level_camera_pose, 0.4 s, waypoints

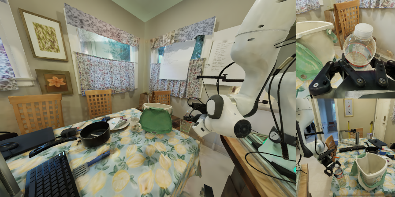R 322 297 573, -7 38 92, 99 9 4, 62. Camera 477, 1 26 97, 100 -4 0
R581574393493538592599509504062

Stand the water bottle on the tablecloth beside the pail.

R579584395494538592600510502021
